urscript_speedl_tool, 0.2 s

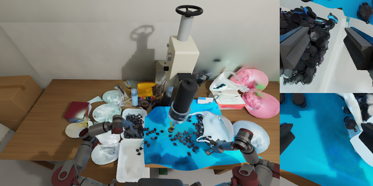R 534 1063 357, -2 95 30, 79 -17 59, 82. L -34 1069 477, 35 93 11, 28 1 -96, 46. Camera 1222, -1 75 66, 100 1 0

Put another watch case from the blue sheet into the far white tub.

speedl(in_tool([0.000, 0.000, 0.000, 0.00, 0.00, 0.00]), a=5) # right
rq_move(2) # right
speedl(in_tool([0.066, 0.100, 0.026, -0.35, -0.01, 0.95]), a=5) # left
rq_move(110) # left
